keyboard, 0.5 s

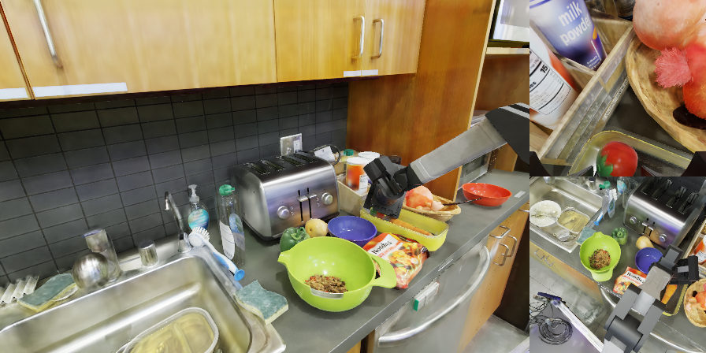R 348 434 760, 23 59 78, 87 24 -44, 52. Camera 469, -2 34 94, 100 7 0

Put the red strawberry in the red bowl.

> z2
